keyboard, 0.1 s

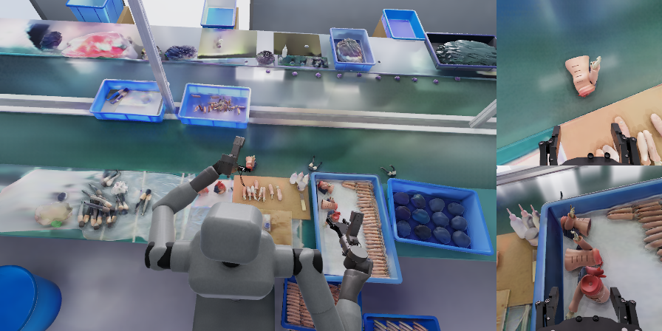R 445 1227 406, 1 59 81, 97 18 -14, 69. L -3 1251 686, 29 87 40, 93 -16 -34, 69. Camera 1328, 2 87 49, 100 -2 0

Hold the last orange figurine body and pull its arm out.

R> a12 r5 w9 q3 l1 L> d6 f6 w6 e1 j3
